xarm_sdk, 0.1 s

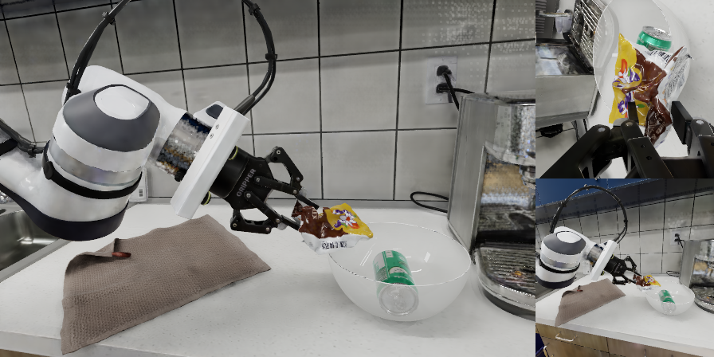R 447 -286 148, 23 -78 -58, -28 52 -81, 36. Camera -10 -343 333, 94 22 -26, 21 -98 -6
arm.set_servo_cartesian([447.5, -286.0, 148.4, -125.6, -5.6, -159.7])
arm.set_gripper_position(352)

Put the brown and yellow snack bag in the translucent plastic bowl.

arm.set_servo_cartesian([461.5, -325.2, 144.8, -135.5, -3.3, -162.0])
arm.set_gripper_position(351)
